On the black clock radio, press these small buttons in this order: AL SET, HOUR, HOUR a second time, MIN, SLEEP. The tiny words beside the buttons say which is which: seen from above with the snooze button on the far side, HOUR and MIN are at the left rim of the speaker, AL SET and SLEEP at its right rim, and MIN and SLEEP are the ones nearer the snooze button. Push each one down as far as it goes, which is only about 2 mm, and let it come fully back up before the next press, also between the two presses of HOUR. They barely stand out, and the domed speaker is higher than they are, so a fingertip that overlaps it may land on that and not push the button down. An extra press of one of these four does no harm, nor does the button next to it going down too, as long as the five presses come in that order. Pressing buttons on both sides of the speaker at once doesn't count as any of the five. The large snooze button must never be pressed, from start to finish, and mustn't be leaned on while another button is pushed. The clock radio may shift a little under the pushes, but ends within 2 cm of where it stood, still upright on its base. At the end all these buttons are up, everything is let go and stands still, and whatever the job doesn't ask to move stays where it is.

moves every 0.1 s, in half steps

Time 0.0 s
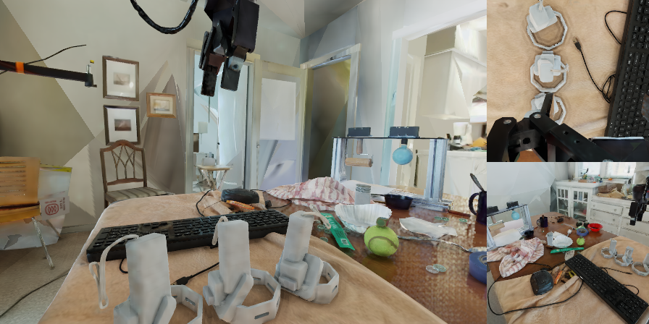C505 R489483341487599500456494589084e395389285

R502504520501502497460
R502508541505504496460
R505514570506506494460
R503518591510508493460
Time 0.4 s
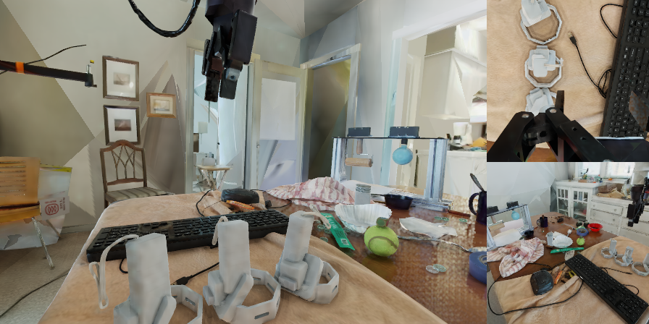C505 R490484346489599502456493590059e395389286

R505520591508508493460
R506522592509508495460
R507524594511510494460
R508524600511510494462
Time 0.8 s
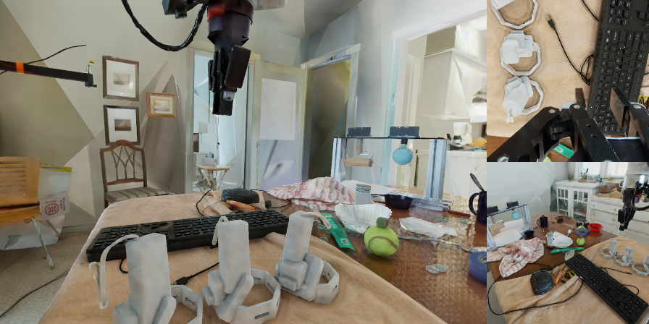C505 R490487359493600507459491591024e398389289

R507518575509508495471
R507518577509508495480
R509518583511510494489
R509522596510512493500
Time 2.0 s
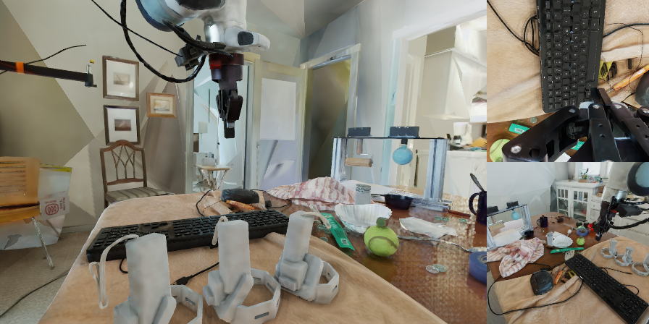C505 R492497391505598520467483593000e409389301

R511520581510508497500
R512522584510508497500
R513524588511508494500
R513528601511510494500
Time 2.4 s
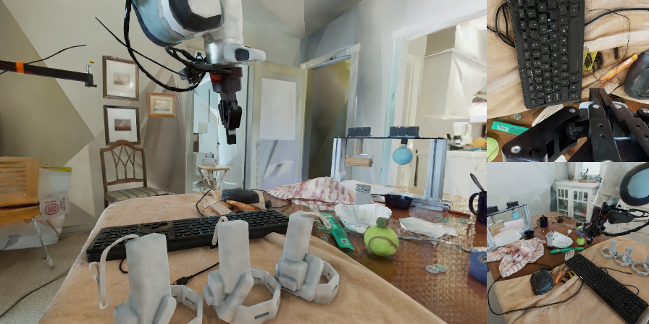C505 R493500402509597524469480593000e413390307

R511522581507508496500
R511526582507508496500
R516528585508508493500
R517532595510508491500
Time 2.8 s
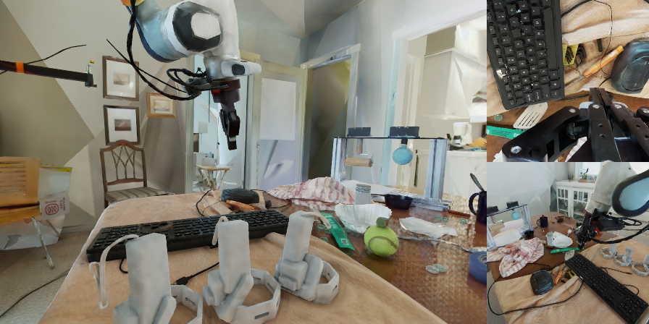C505 R493504413513595528472477593000e418392313

R514526577506506494500
R515528581506506494500
R517530587508508493500
R518532597510508491500
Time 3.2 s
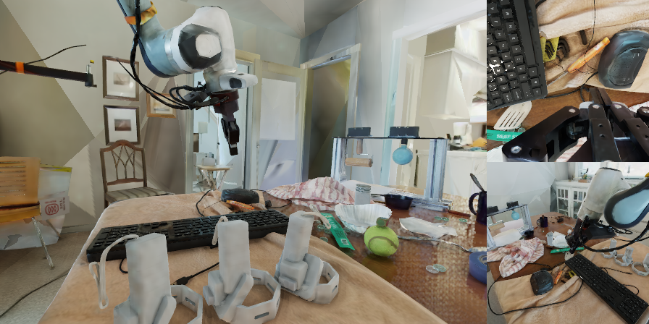C505 R494508423517594531474474593000e422395320

R514528577508506493500
R515532581508506493500
R520532584508508493500
R522536596510510491500
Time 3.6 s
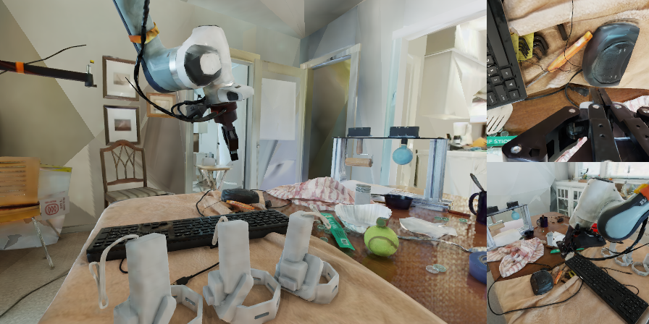C505 R494513434521592534476471593000e426398327

R518528576508508493500
R518530576508506493500
R518528572506506492500
R520524569506506492500
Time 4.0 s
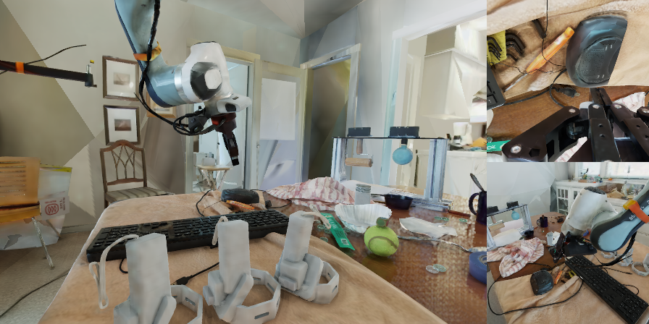C505 R495517443524590537478468592000e428403334

R516518558505504494500
R514516552505504494500
R516514545505504494500
R518512543505504494500
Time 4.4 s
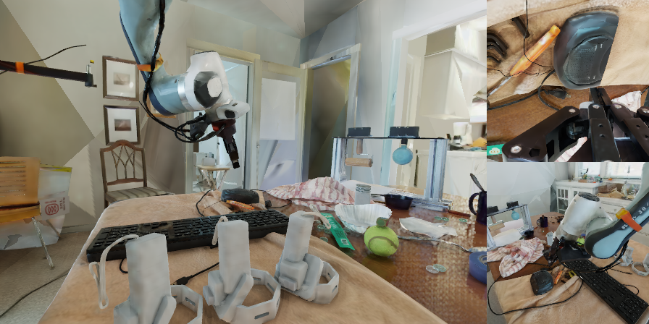C505 R495520449526589538479467592000e429406339

R514512539505504494500
R513510536505504494500
R513508534505504494500
R512508532503502495500
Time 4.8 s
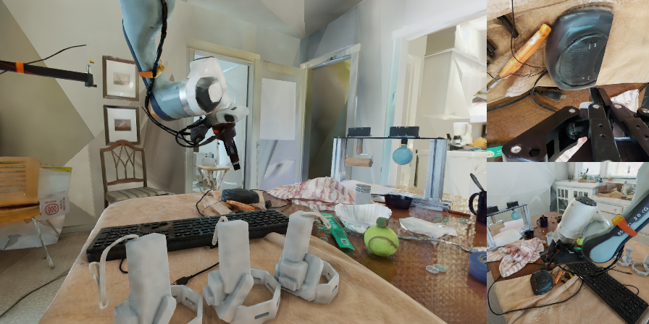C505 R496522452528588539480465592000e429408342

R511506528
R512504526
R511502522503502495500
R510502520
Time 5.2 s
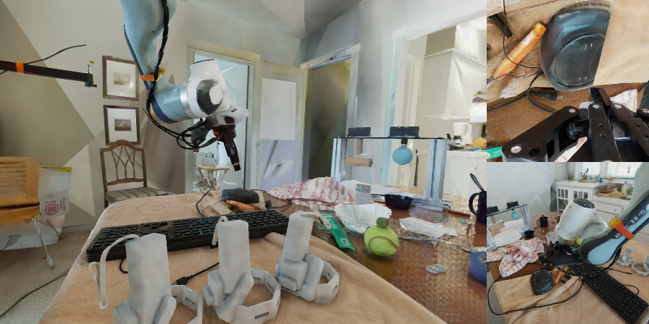C505 R496523454528587539480465592000e429410344

R510500518
R509500516
R509498514
R510498512
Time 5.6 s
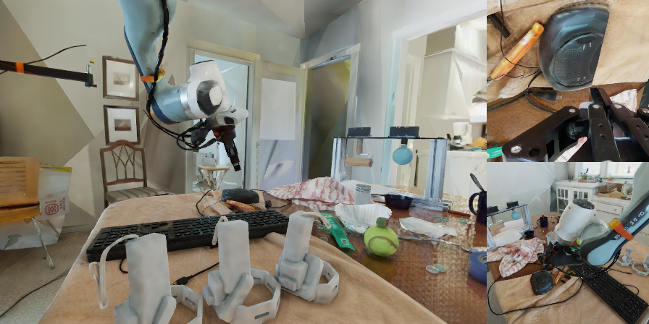C505 R496523455529587540480465592000e429410344

R508498512
R507500510
R505502509
R502502506
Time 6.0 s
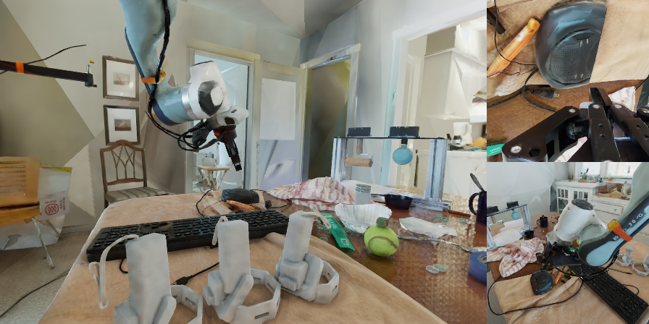C505 R497523456530587540480465591000e429411345

hold
hold
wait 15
R518512503
R538526507
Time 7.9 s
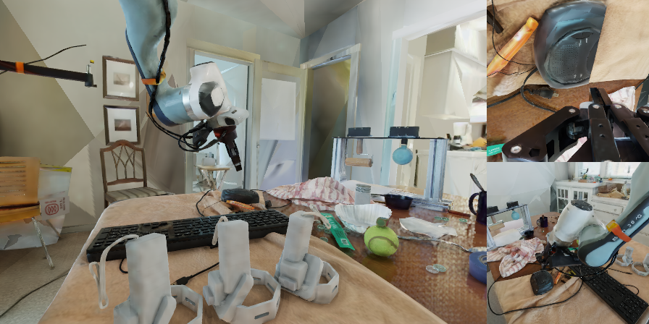C505 R498523456530587540480465591000e430412346

R557548514
R570566524
R562570531
R549566537
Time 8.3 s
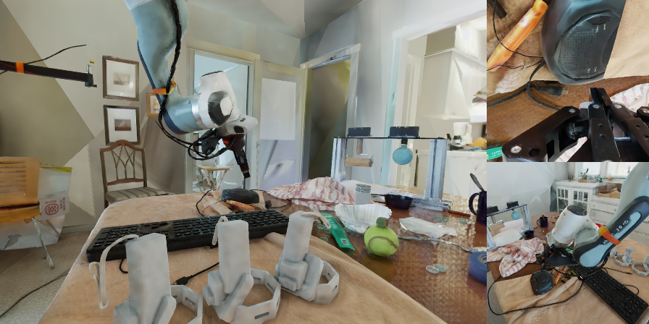C505 R505530456531587538481466592000e434417349

R532550536
R520534531
R512518526
R510510520
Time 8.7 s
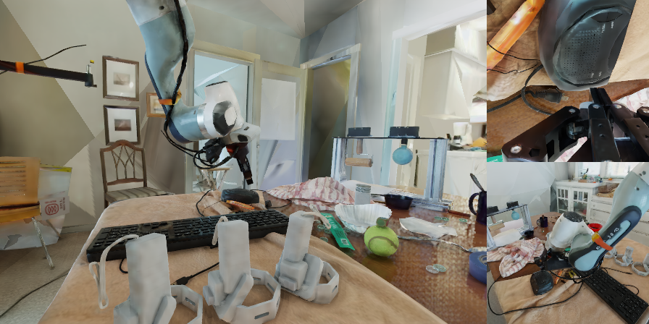C505 R507535459531587539481466592000e436421352

R509506516
R508506512
R507508510
R507510510
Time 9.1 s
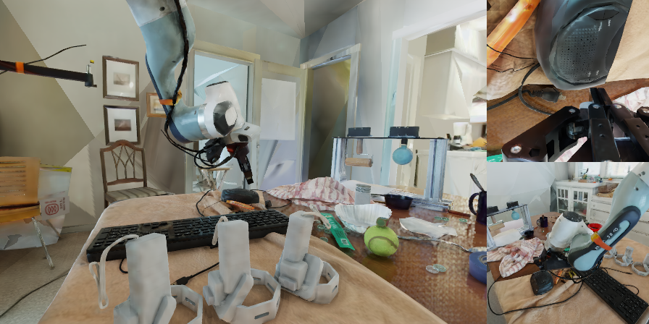C505 R508535460531587539481465592000e437422352

R507510508
R506508506
R506516506
R505524509
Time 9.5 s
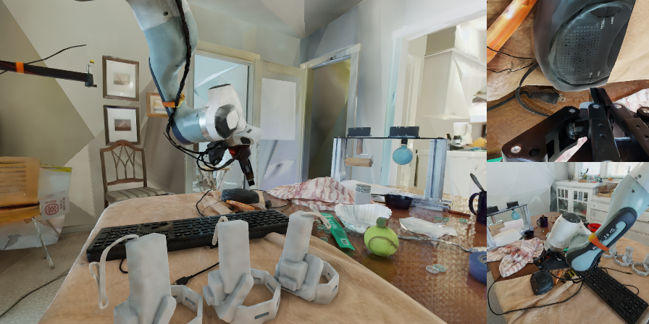C505 R509537461530587540480465592000e438424353

R506526511
R506526513
R506522511
R506518511
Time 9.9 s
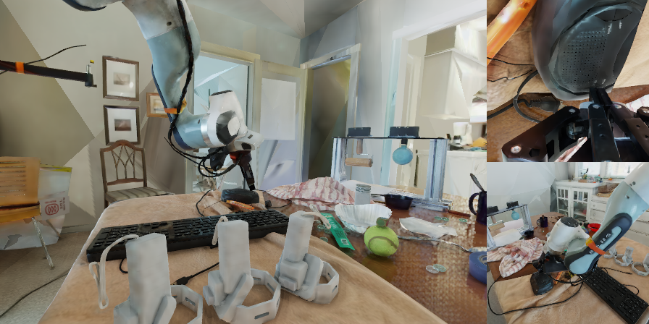C505 R510541462530587540480465592000e439427355

R502518506
R498516501
R495518497
R492522494
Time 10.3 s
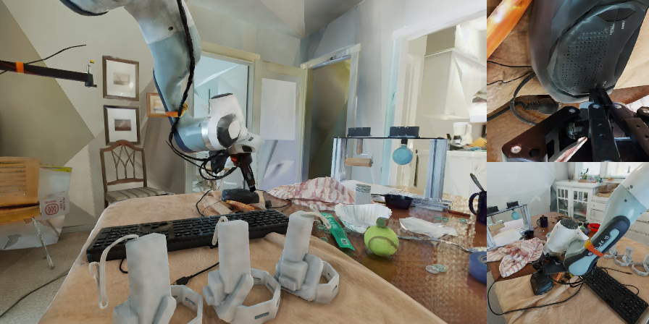C505 R510542463530586541480464591000e440429355

R489528491
R488532489
R488532487
R488532487
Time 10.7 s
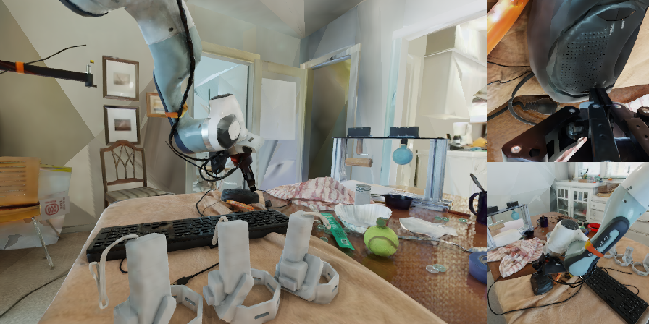C505 R510542463530586542479463591000e440429355

R485532486
R485532486
R485532486
R485532486
R485532486
R485532486
R485494486
R485458486
R474448483
R462442478
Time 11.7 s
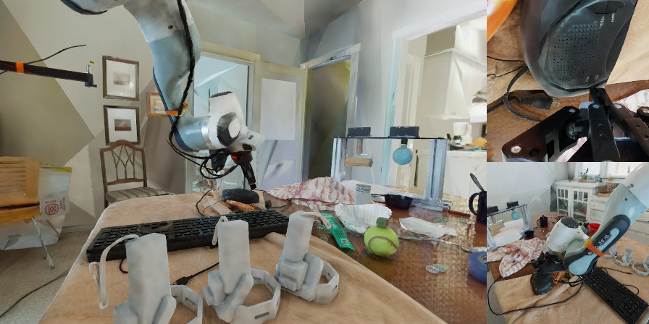C505 R511539464531585543479462590000e439427355

R431452467495500504500
R406468454493502504500
R390484449493502504500
R390492444492504502500
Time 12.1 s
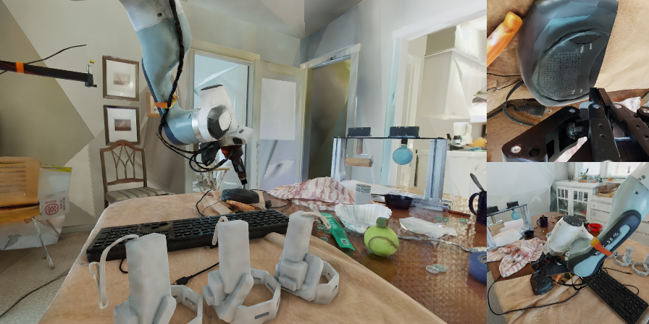C505 R500536464529586542477463590000e434422354

R417490449496506501500
R439494452496508501500
R457496455498508501500
R473500462498508501500
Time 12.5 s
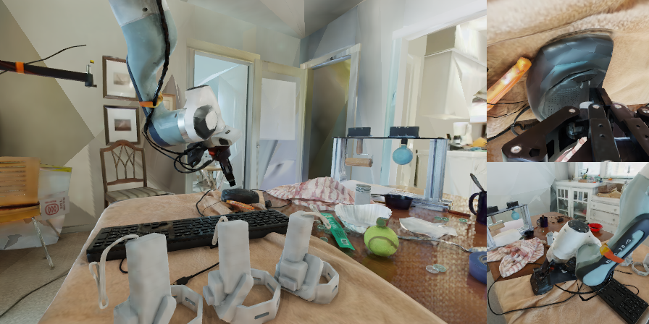C505 R492538461529586541477465591000e429419354

R484502469499506503500
R491504478501506502500
R498506486501506502500
R498510488501506502500
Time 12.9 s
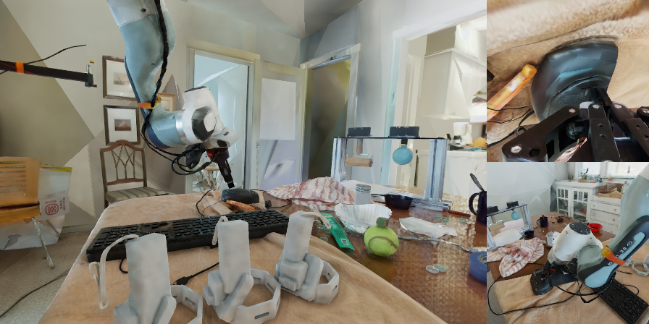C505 R491539460529587541478465591000e428419355

R501514489501506502500
R501518489
R501518489
R499518490
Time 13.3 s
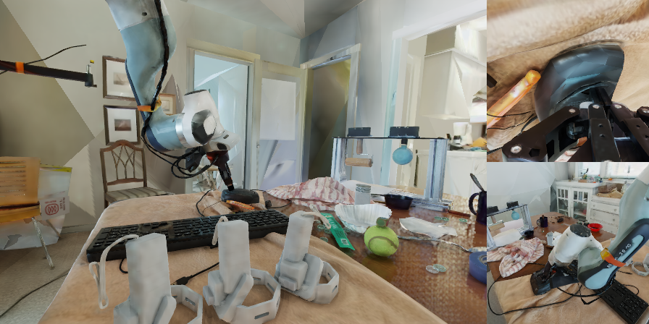C505 R491541460529587541478465591000e428420355

R498520488
R498526486
R497530484
R497530484
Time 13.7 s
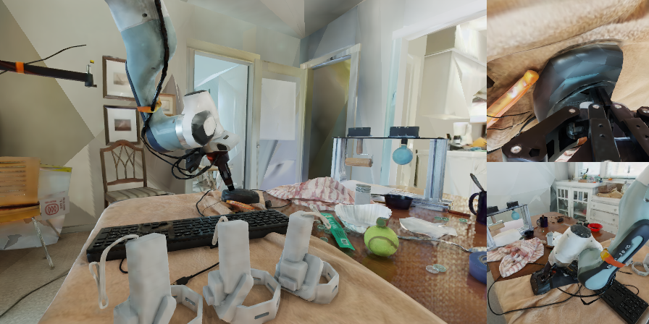C505 R491541460529586542478464590000e429421356

R497530482498506501500
R497530482498506501500
R497530482496506501500
R496528480496506501500
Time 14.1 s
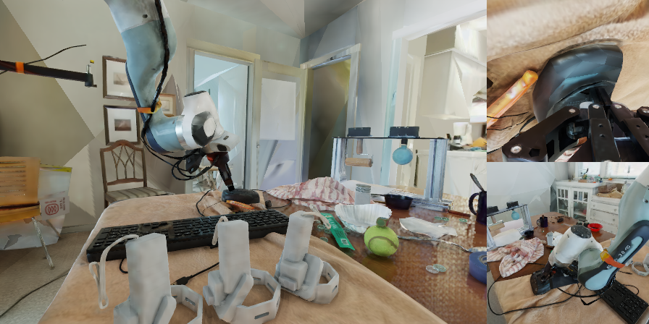C505 R491541460530586542477463590000e429421356

R496528480496506501500
R496528480496506501500
R496528480496506501500
R496496480496506501500
R496464480496506501500
R491460478496506501500
R483456472496506501500
R483474474495506504500
R483494474493506504500
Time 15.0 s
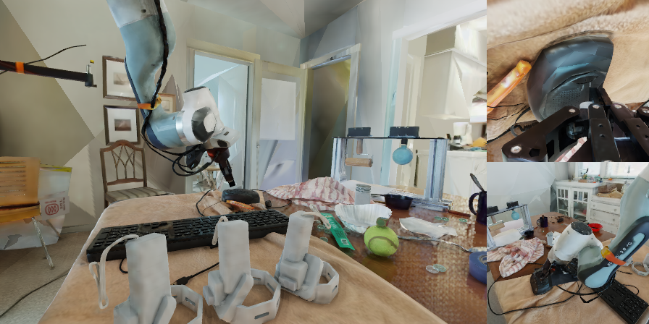C505 R492538461530585543477463590000e428420355

R488506476493506504500
R492512480495506504500
R493516483495506504500
R494520487495506504500
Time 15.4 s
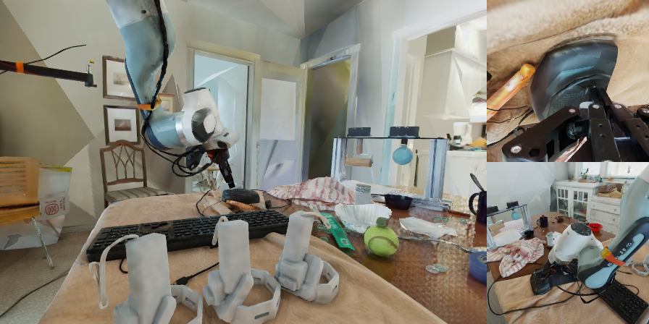C505 R491539460530586542478463590000e428420355

R494522487497504503500
R494520487
R494518489
R494518489
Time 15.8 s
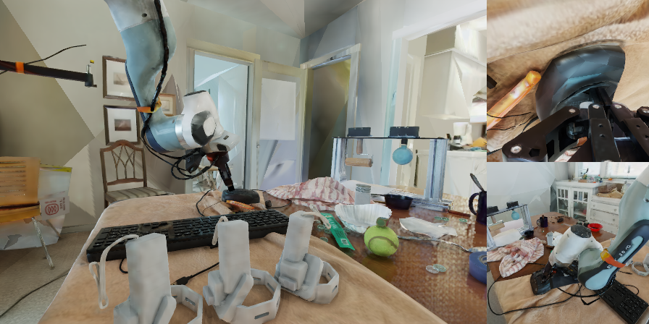C505 R491541460530586541478464591000e428421356

R496524489
R496528487
R496528487
R496528487
R495528485
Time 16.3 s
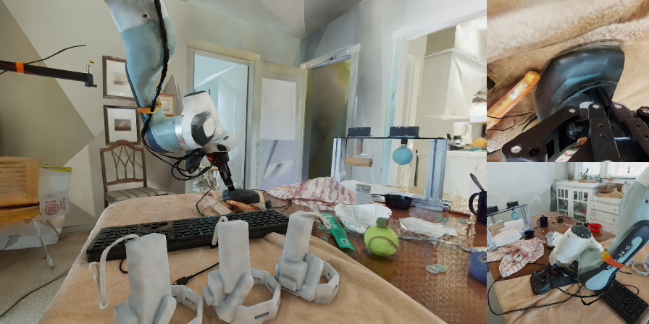C505 R491541460530586542478464590000e428421356

R495528485
R495526485
R495526485
R495526485
R495526485
R495494485
R495462485
R489458491
R482456495496504501500
R482474495494504502500
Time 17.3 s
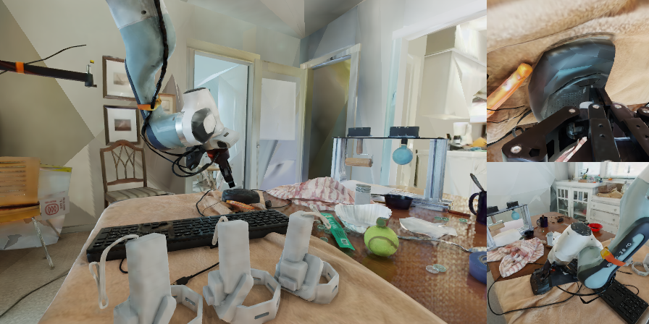C505 R491538461530585543478463590000e428420355

R483492493494504502500
R491506492494506502500
R500512492494506502500
R503518495494506502500
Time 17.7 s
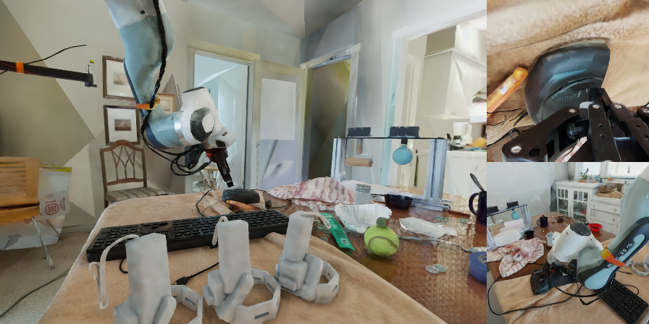C505 R490539462530585543477463590000e428420355

R503520497494506502500
R503520495496506501500
R501520491496506501500
R501518489496506501500
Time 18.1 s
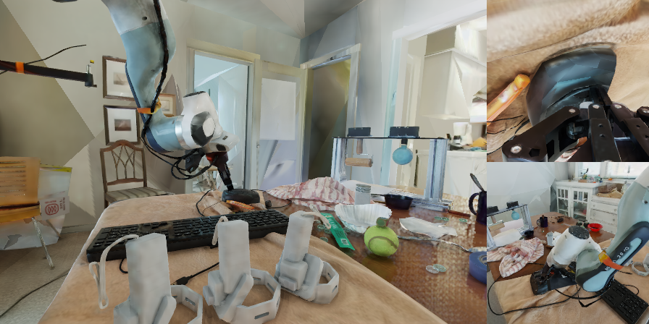C505 R490541462529586542478464590000e428422357

R501518489496506501500
R500522487496506501500
R500526487496506501500
R500526487496506501500
R500526487496506501500
R500526487496506501500
R500526487496506501500
R500526487496506501500
R500526487496506501500
R500526487496506501500
R500526487496506501500
R500494487496506501500
R500462487496506501500
R511452488496506501500
R521444487496504501500
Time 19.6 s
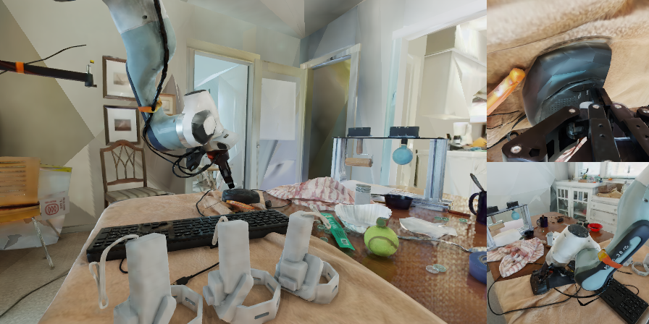C505 R492539463530585542478463590000e428421356

R542452487494504502500
R561464487494504502500
R572482490495502504500
R576496495
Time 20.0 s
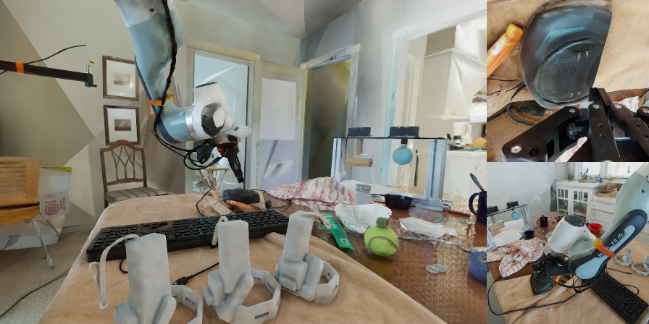C505 R501534463531586542479463591000e432421354

R561510500
R545520505
R521530508
R507536510
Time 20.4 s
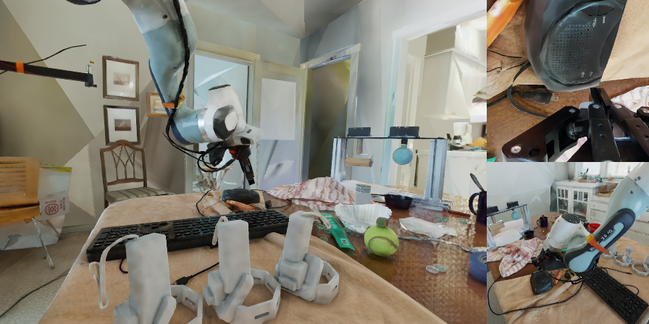C505 R509536463530586542479463591000e437425354

R502534512
R502528514
R504522511
R504518507
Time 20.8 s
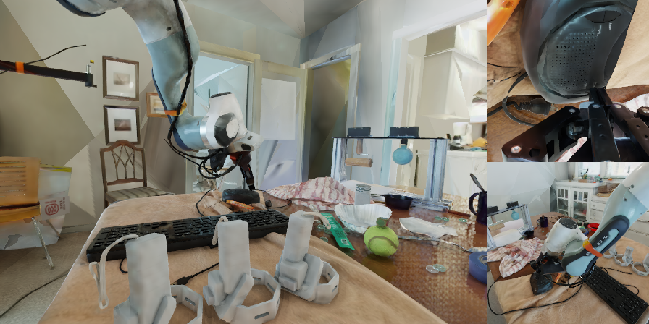C505 R509541465530586541479463591000e439429356

R501518502
R497518499
R496518495
R495524491
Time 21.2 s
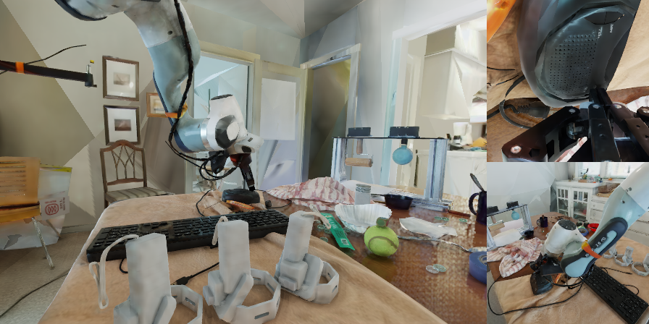C505 R510542466530586542479463591000e439430357

R494528489
R492532488
R492532488
R492532488
R494532487
R494532487
R494532487
R494532487
R494532487
R494532487
R491502486
R491472484
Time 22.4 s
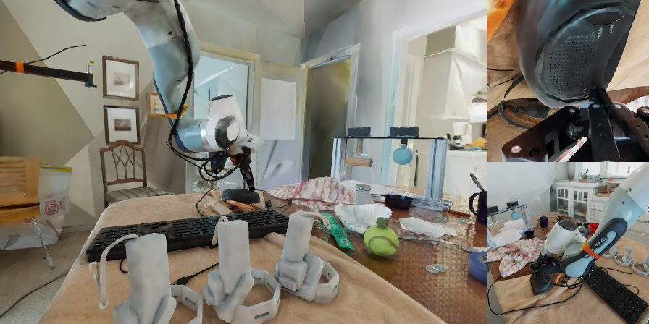C505 R510542466530586542479463591000e439430357

R483434474
R476398464
R461370443494502502540
R444358421492502502540
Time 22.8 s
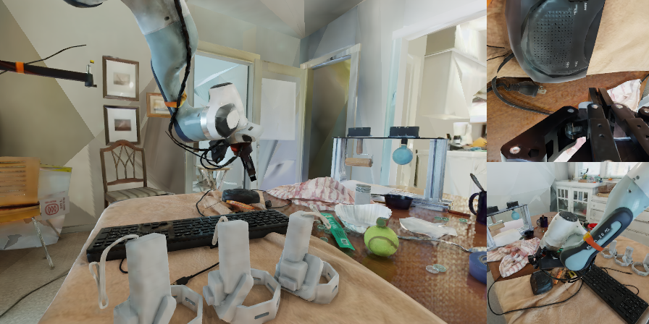C505 R510530466531584544479461590006e437424353

R444396423491502505540
R440416416489502506540
R441432414490502503540
R448448422490502503540
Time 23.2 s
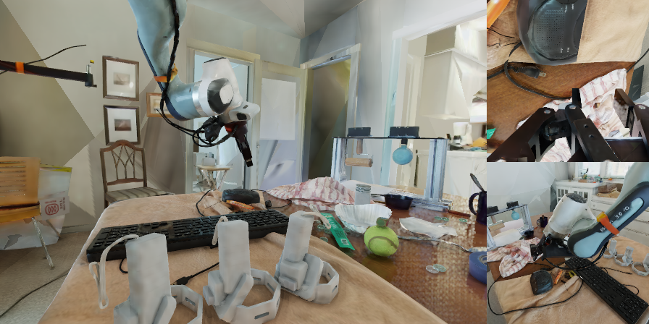C505 R505517460531585544479461590039e432413346

R453458429490502503540
R462472441490502503540
R470484451492502502532
R476492457492502502524
